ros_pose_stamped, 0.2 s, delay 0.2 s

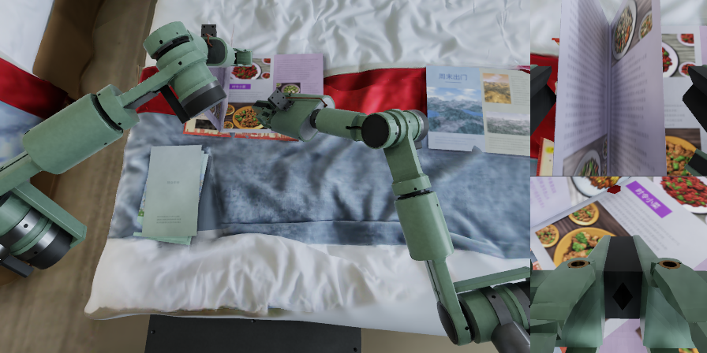R 667 4 43, 44 63 -64, 82 -58 -1, 0. L 739 92 119, 53 2 -85, 3 -100 0, 75. Camera 302 -70 734, 27 7 -96, 7 -100 -6
right_pose: {position: {x: 0.6667, y: 0.0044, z: 0.0428}, orientation: {x: -0.805, y: -0.415, z: -0.373, w: 0.199}}
right_gripper: {position: 0.0000}
left_pose: {position: {x: 0.7389, y: 0.0920, z: 0.1187}, orientation: {x: -0.962, y: -0.012, z: -0.274, w: 0.005}}
left_gripper: {position: 0.0748}

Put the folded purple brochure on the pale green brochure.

right_pose: {position: {x: 0.6652, y: 0.0041, z: 0.0388}, orientation: {x: -0.807, y: -0.415, z: -0.372, w: 0.196}}
left_pose: {position: {x: 0.7388, y: 0.0928, z: 0.1137}, orientation: {x: -0.961, y: -0.014, z: -0.276, w: 0.008}}
left_gripper: {position: 0.0754}
